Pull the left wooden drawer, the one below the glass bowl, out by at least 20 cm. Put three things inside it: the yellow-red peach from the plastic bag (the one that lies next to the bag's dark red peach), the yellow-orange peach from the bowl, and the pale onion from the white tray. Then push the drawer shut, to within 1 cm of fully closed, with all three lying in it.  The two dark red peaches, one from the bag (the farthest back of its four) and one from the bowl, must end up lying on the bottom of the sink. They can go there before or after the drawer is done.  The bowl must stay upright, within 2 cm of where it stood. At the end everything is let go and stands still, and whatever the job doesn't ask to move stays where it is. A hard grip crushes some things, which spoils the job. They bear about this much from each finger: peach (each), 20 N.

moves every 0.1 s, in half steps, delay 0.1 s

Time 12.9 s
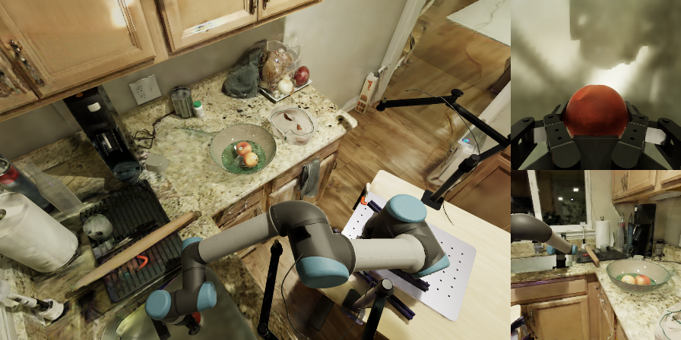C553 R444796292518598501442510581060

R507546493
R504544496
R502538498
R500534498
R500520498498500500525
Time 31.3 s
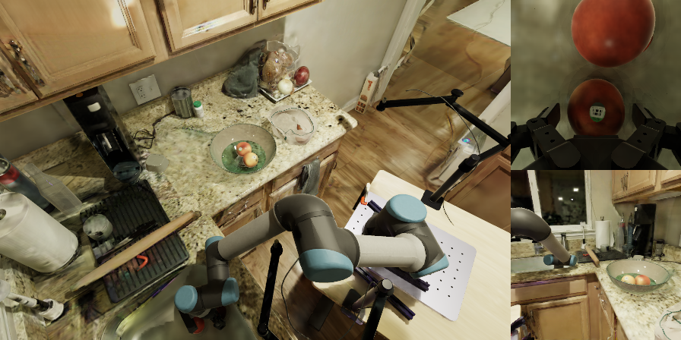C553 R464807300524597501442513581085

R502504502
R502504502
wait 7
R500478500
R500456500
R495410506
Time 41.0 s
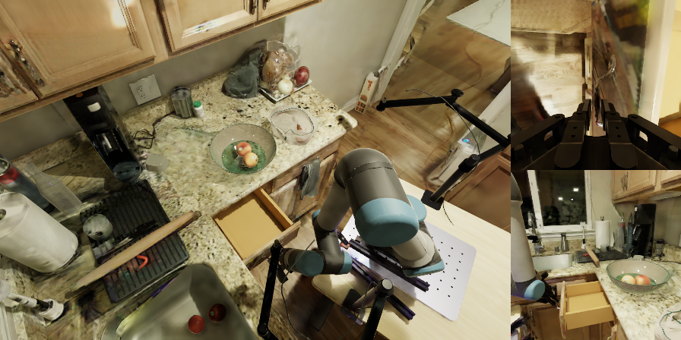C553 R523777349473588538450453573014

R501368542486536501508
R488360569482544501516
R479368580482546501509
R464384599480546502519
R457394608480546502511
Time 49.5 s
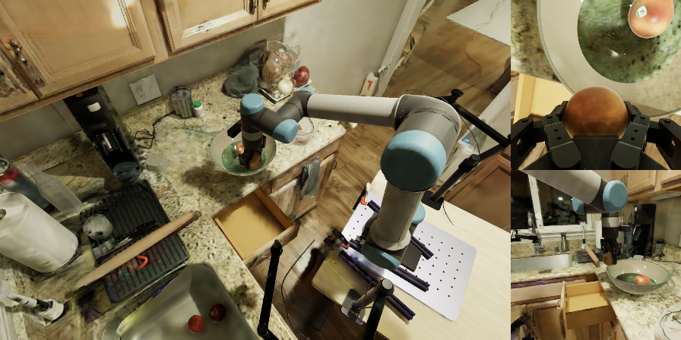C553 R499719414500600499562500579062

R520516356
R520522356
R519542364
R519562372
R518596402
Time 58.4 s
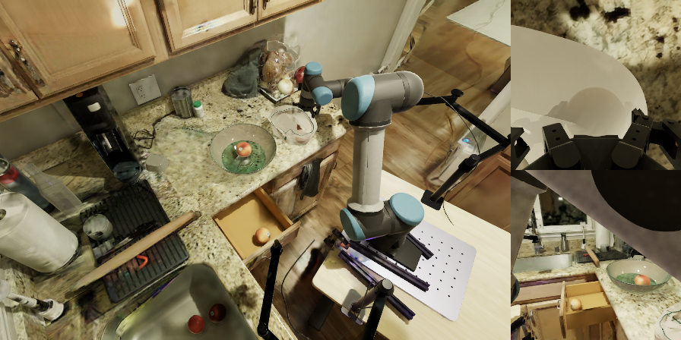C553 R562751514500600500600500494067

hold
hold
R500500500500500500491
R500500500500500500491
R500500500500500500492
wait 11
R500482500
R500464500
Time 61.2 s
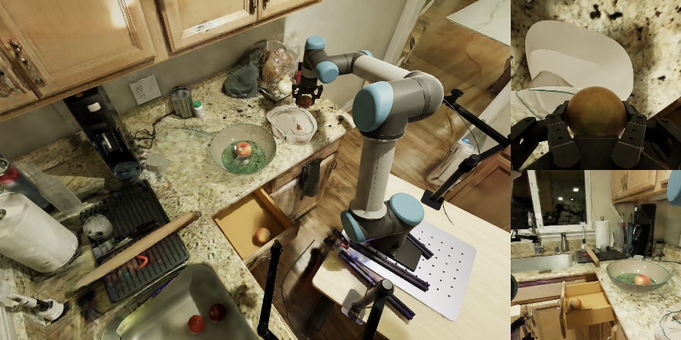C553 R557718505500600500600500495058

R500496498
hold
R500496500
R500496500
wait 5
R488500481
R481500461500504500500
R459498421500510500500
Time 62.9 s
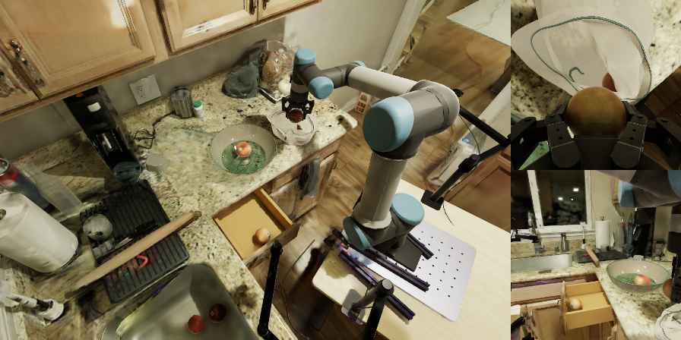C553 R542717475500600500598500482058

R431498365500516500500
R433498365500516500500
R431500365500516500500
R433498365500516500500
R431500365500518500500
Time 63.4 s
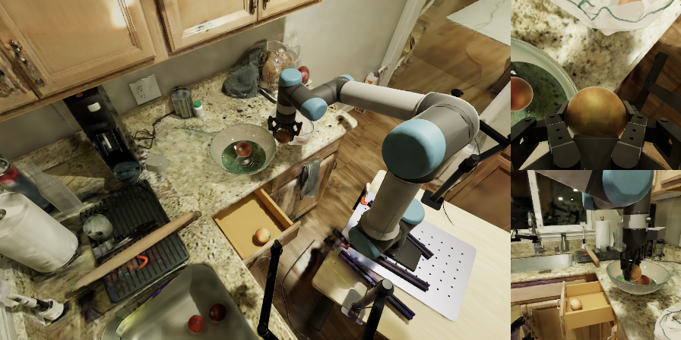C553 R526717445500600500595500470058

R433500365500518500500
R431506367500518500500
R431510367500518500500
R429518367500518500500
R429526369500518500500
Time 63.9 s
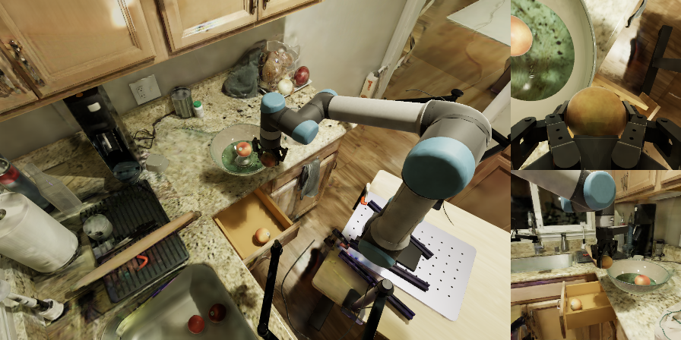C553 R510717415499600500590501456058

R427542374500516500500
R425552376500516498500
R426566384500516498500
R427576390500516500500
R434594403500516500500
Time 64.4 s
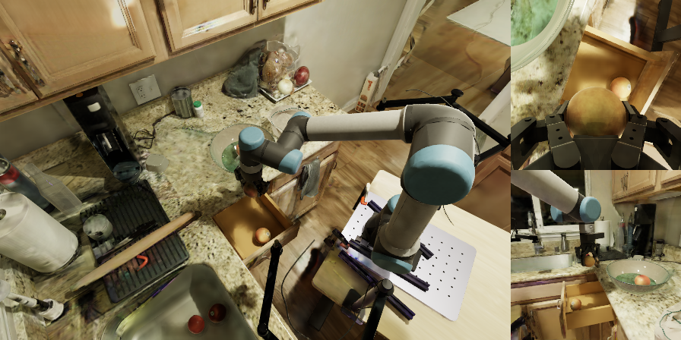C553 R494729387500600501584500445058

R436604411500516500500
R457618439500510500500
R471626462
R491642489
R496650494
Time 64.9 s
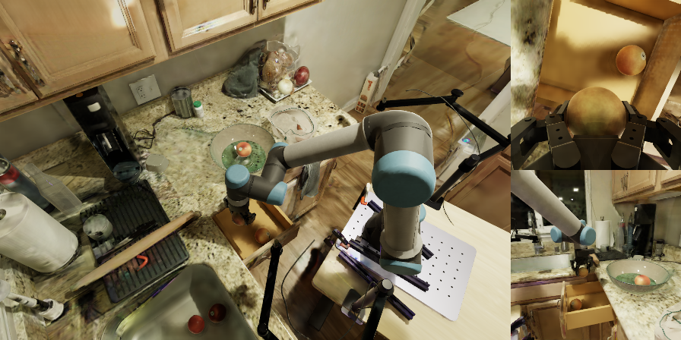C553 R485755374499600501580501440058

R502648500
R500640500
R502612500
R502590500
R504560500
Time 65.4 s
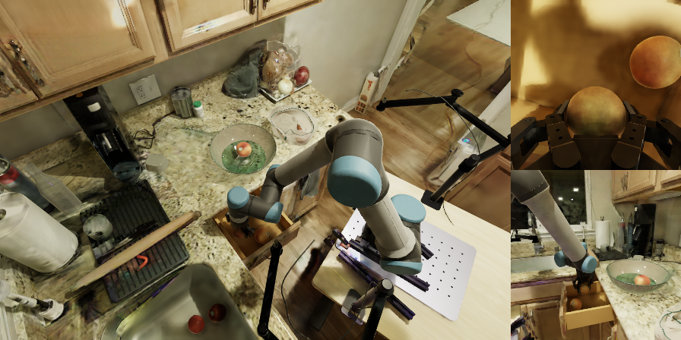C553 R485782374499600501580501440058

R504552500
R502540500
R502538500
R502524500498500498527
R502514500498500498527
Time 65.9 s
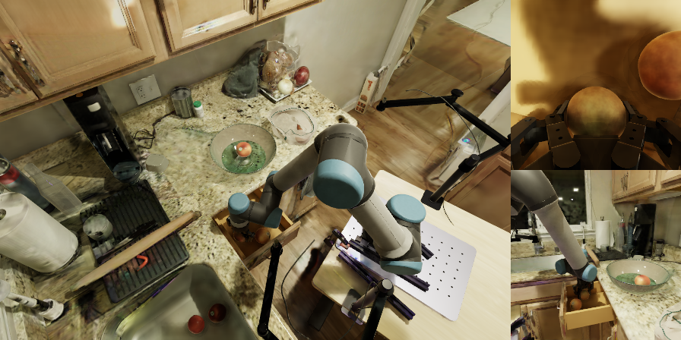C553 R485791374499600501580501440059

R500506500500500498525
R500504502500500500513
R500504502
hold
hold
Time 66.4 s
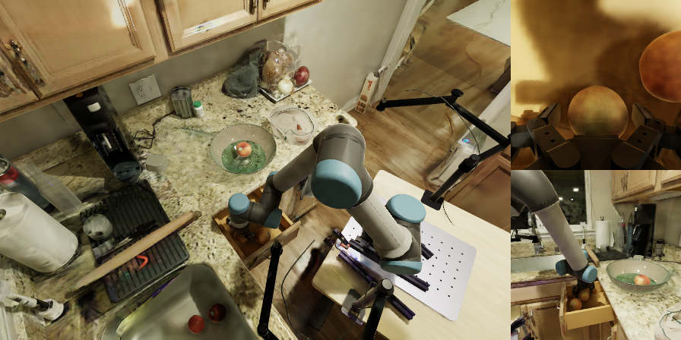C553 R485791374500600500580501440084

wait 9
R500478500
R500456500
R504414504
R509388507
R521360516
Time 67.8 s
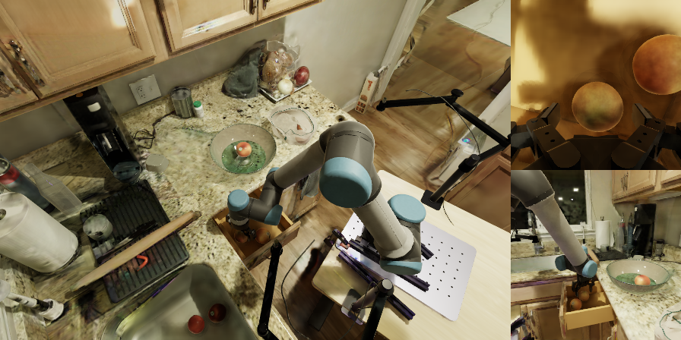C553 R486779375500600500580500440084

R530352522
R545352534502490500500
R552356542506478501500
R561364553508466501500
R565368557510460503500
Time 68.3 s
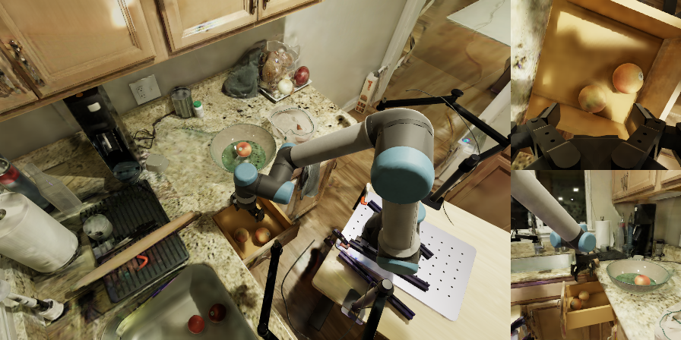C553 R495747382499600503586502449084

R568380575510456501500
R567388587512456503500
R563412609512454501500
R560428621512452503500
R556456638512450501500
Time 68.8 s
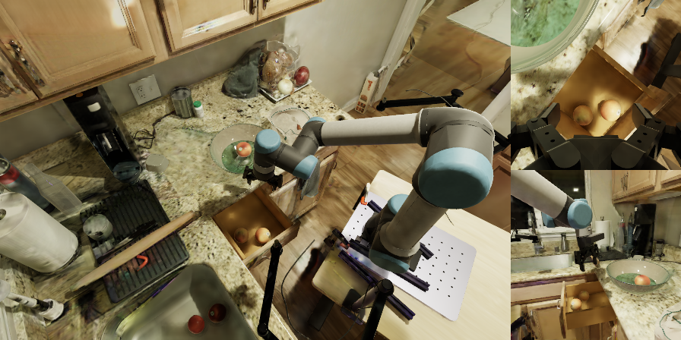C553 R509725403495599511598506483084

R552468644512452503500
R546484647512454503500
R542488647510456503500
R540494647510456501500
R539496649510458501500
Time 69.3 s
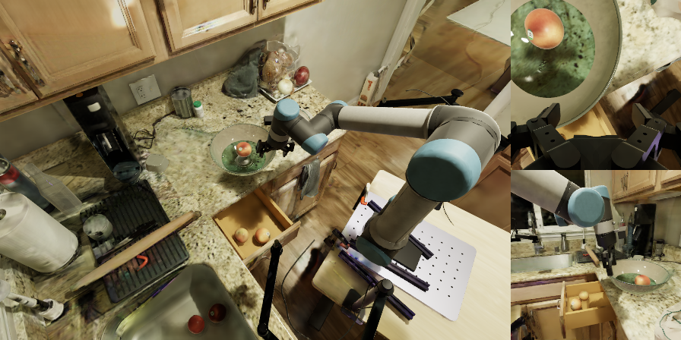C553 R519720436489598516598508519084

R539496651510456503500
R537494651510458503500
R537494651510456503500
R537494649512458501500
R537494651512456503500
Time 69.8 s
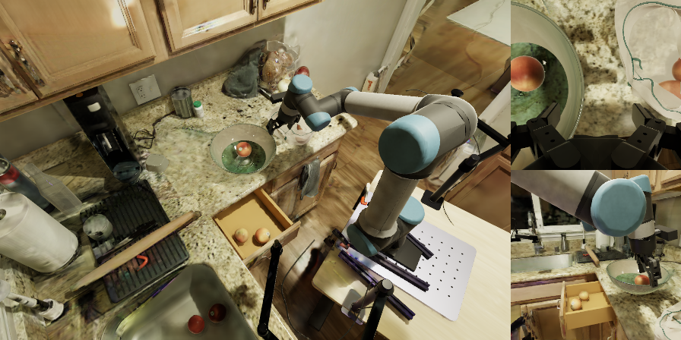C553 R528720471481596519586507551084

R537494651512458503500
R537494651510456503500
R539496651510458501500
R539496649510456501500
R539496651510458501500
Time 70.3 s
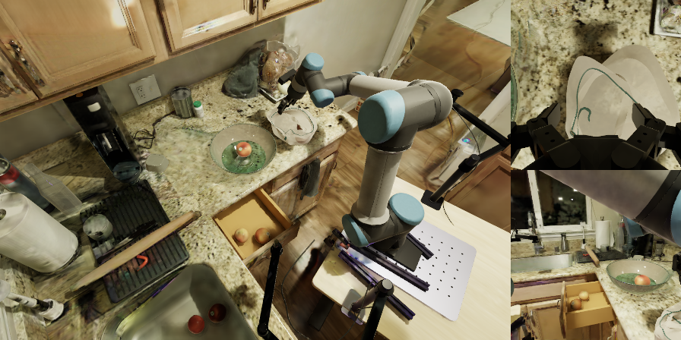C553 R537719505473594520564502577084

R537494649510456503500
R537494649510458503500
R537498649510456503500
R535502650510456501500
R530508642510458501500
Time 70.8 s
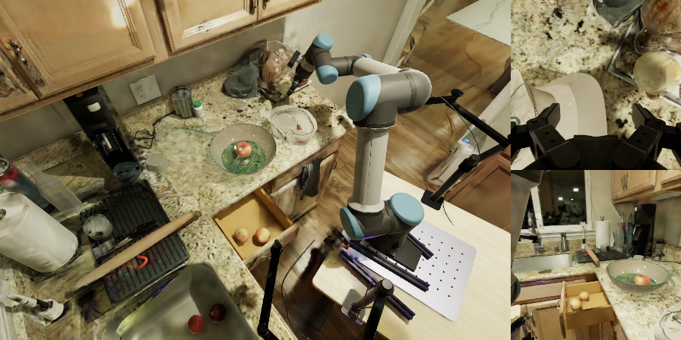C553 R545718539465592516534496594084

R527512632510462501500
R520518617508466503500
R517522605506470501500
R510518575504478502500
R508512553504484500500
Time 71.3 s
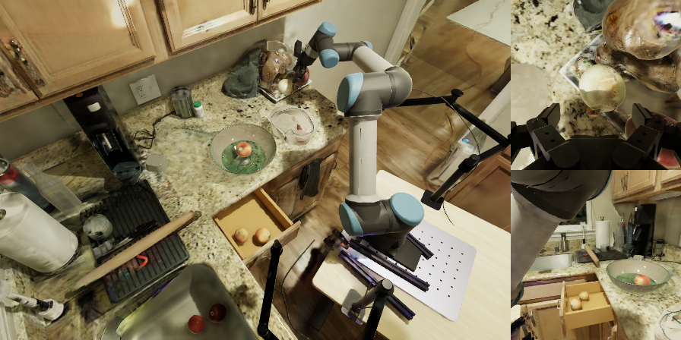C553 R550722565460591512509490599084

R502506524502492502500
R501504510
hold
hold
hold
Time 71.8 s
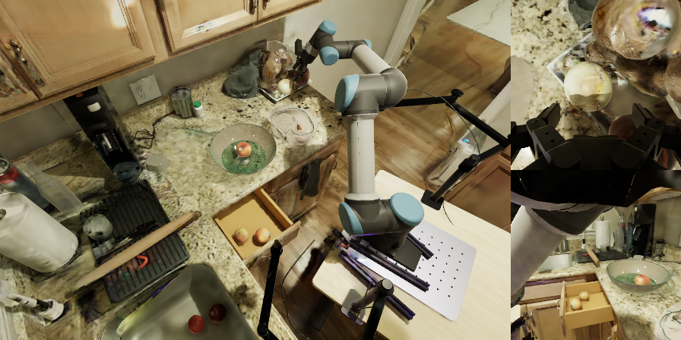C553 R550723568459591512505490599084

hold
R490514499504492498500
R478532498508486497500
R468552499508484497500
R466564501504488498500
R468564505502494500500
R470562504
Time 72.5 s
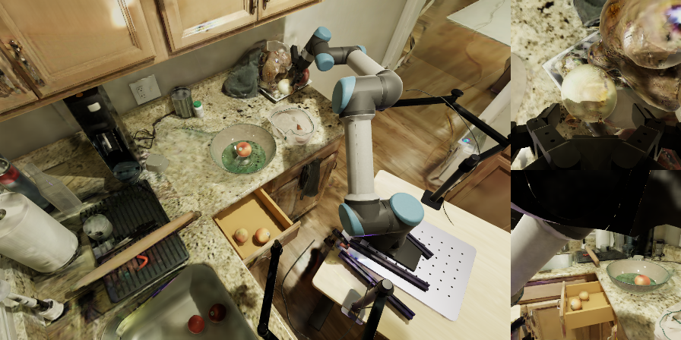C553 R545733568460591512497485599084

R474548504
R476544502
R480536502
R482532503
R488518503
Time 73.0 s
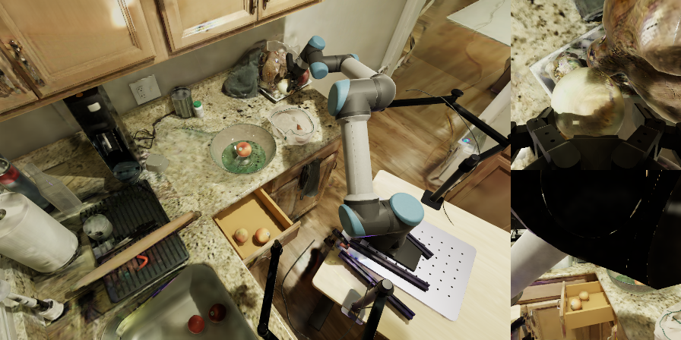C553 R541742569459590512497485599084

R492508501
R496502498500500498481
R496502498500500498481
R496500498500500500483
R496502498500500500490
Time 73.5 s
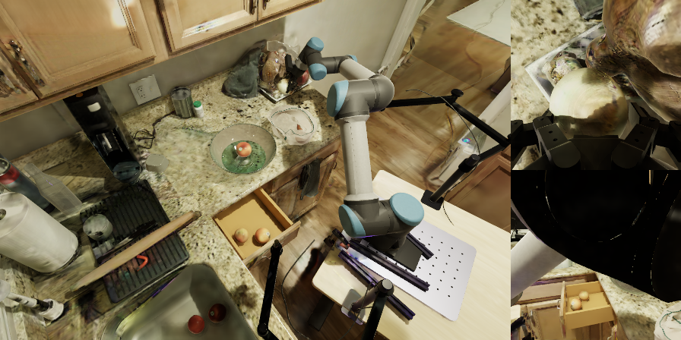C553 R541743570460591512497485599076

R496502498500500500490
R496502498500500500490
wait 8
R508484497
R516468495
R531428489
R543400486
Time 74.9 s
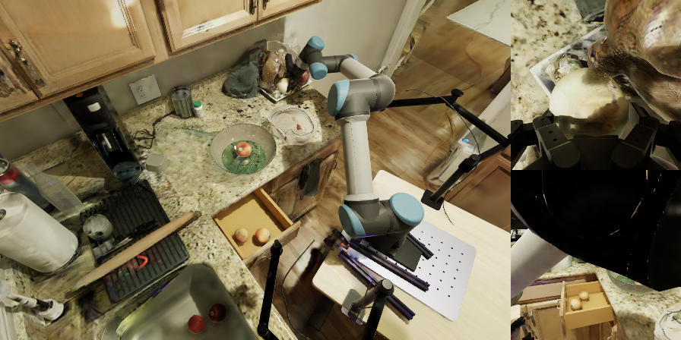C553 R542739568459591512497486599076

R541382466
R532384447
R512404425
R499418418
R494446432
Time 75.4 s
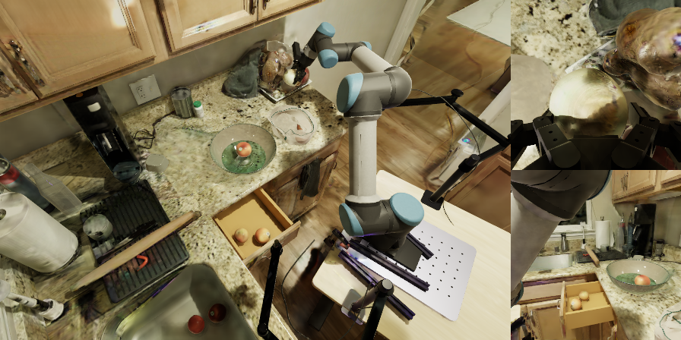C553 R547719555459591511497486599076

R494456454
R499474482
R501480494
R502486502
R502486502
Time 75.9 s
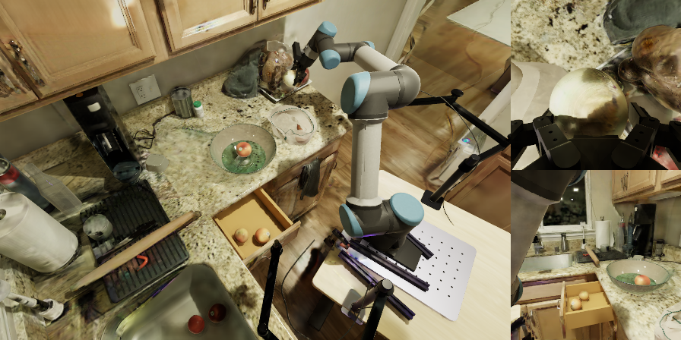C553 R546715549459591511497486599076

R502486504
R504486504
R504490504
R502494502
R502496502
hold
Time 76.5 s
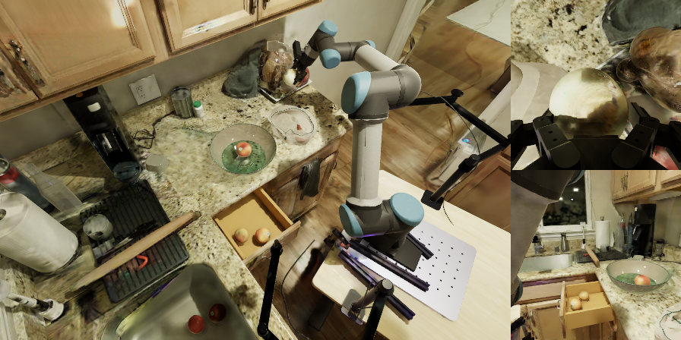C553 R546714549459590512497485599076

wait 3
R498498480500498500490
R495498460
R491498414500496500490
R484498383500494500490
R480498355500492500490
R478498351500492500490
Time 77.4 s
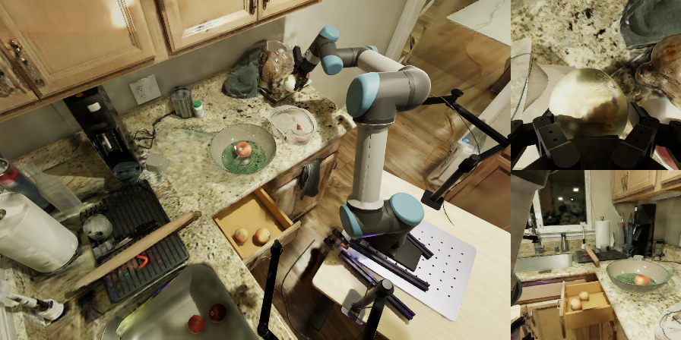C553 R544713531459591511494485599076

R479500349498492500490
R479500349498492500490
R479500347500492500490
R477500347500492500490
R479500347500492500490
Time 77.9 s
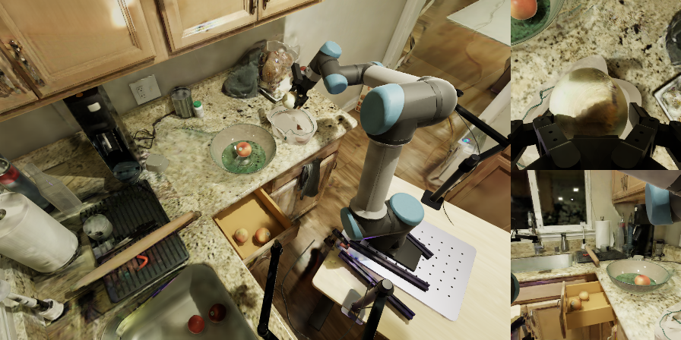C553 R541712497459591509488485598076

R479500349498492500490
R481502347500492500490
R479502347498492500490
R479502347500492500490
R479502349498492500490
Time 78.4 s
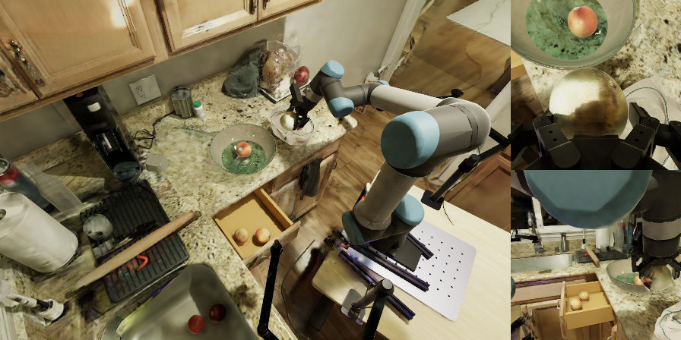C553 R536711464458590506482485597076

R477508349500492500490
R473512350498490498490
R466524352500490498490
R458532355498490500490
R449550364498492500490
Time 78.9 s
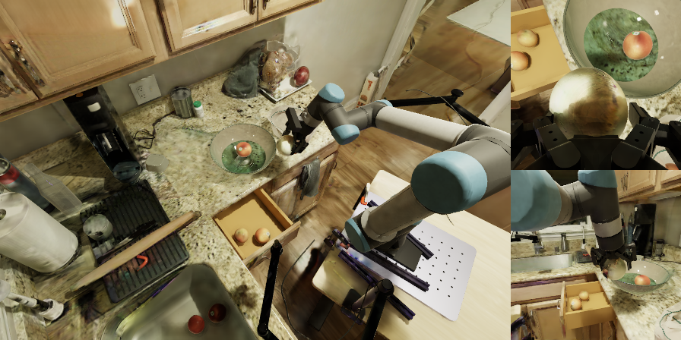C553 R530714431458591504475484596076

R441560372498492500490
R430578387500492498490
R425590400500492500490
R424606412498492498490
R429612418498492498490
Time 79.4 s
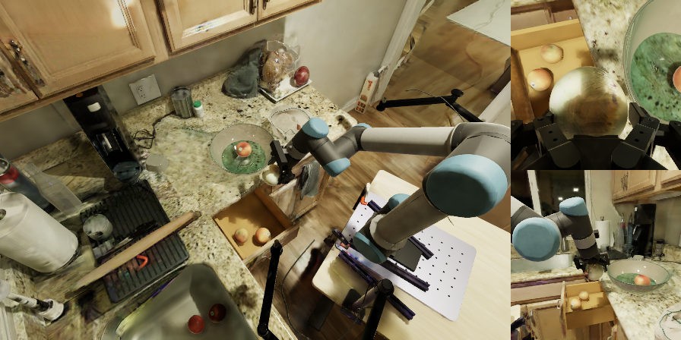C553 R514730407457590502469484594076

R449616440
R468616458
R490630481
R499642488
R503646494
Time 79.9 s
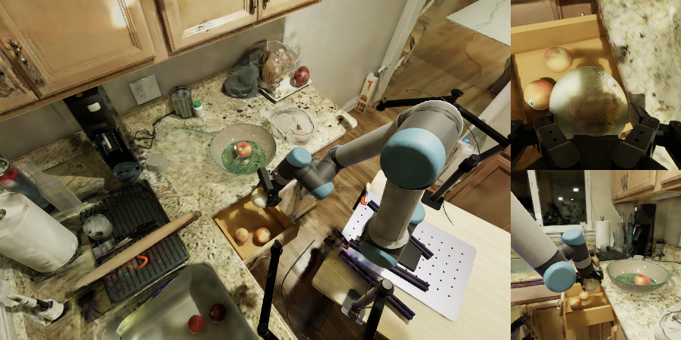C553 R507757399457590500467484593076

R503638494
R503612494
R505588492
R503560494
R503550494
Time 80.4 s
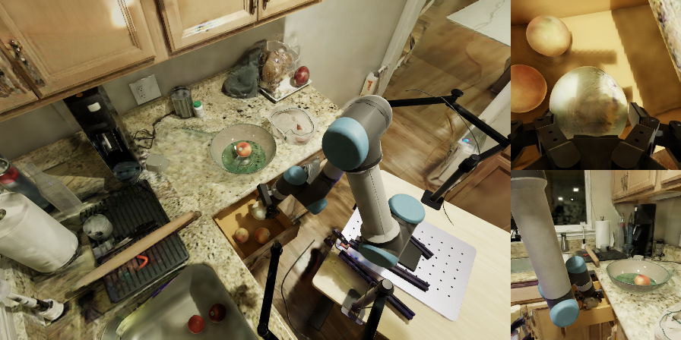C553 R507779399458591500467484593076

R502540496
R502538496
R502524496498500500514
R504514496498500500509
R504504496498500500509
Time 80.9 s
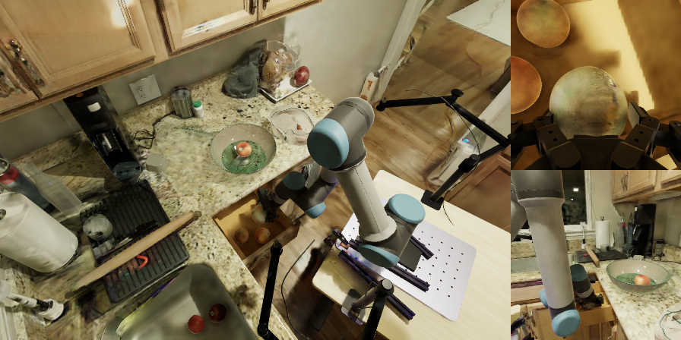C553 R507785399457590500467485593083

R504506496
R503506494
R504506496
R502504496
R502504496
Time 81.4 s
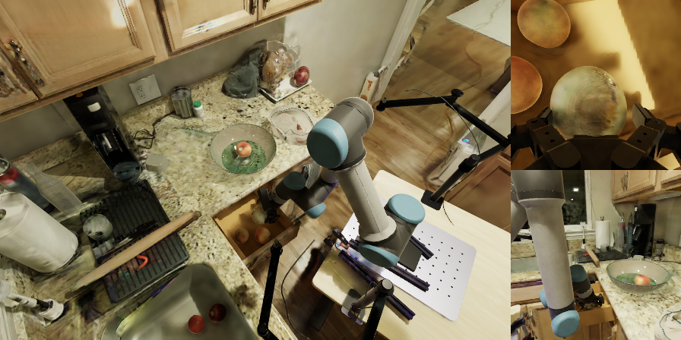C553 R507785399457590500467485593085

R502502498
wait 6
R510480499
R518460499
R521420490
R516398481
